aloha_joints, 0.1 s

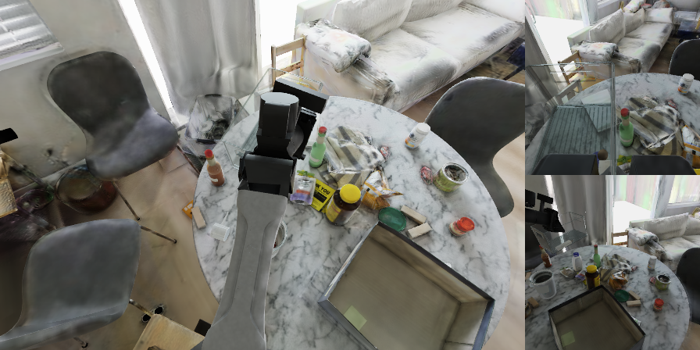R joints 12 106 113 -31 15 10, 527 74 335, 92 -7 -39, -10 -99 -5, 3. Camera 151 4 771, 49 20 -85, 38 -93 -1
[0.210, 1.855, 1.972, -0.538, 0.263, 0.166, 0.05]

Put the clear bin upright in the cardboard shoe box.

[0.147, 1.768, 1.861, -0.520, 0.197, 0.152, 0.00]
